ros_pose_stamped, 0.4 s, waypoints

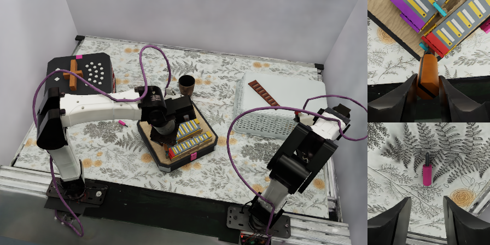R 216 -444 70, 20 6 -98, 31 -95 0, 33. L 160 22 154, 38 -3 -93, -10 -99 0, 20. Camera -328 -114 988, 56 9 -82, 17 -98 1
right_pose: {position: {x: 0.2155, y: -0.4442, z: 0.0697}, orientation: {x: -0.982, y: -0.158, z: -0.104, w: 0.016}}
right_gripper: {position: 0.0333}
left_pose: {position: {x: 0.1597, y: 0.0219, z: 0.1536}, orientation: {x: 0.980, y: -0.050, z: 0.192, w: 0.008}}
left_gripper: {position: 0.0199}

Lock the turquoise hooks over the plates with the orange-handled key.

right_pose: {position: {x: 0.2151, y: -0.4449, z: 0.0697}, orientation: {x: -0.982, y: -0.160, z: -0.102, w: 0.016}}
right_gripper: {position: 0.0342}
left_pose: {position: {x: 0.1600, y: 0.0244, z: 0.1508}, orientation: {x: 0.981, y: -0.047, z: 0.189, w: 0.006}}
left_gripper: {position: 0.0000}
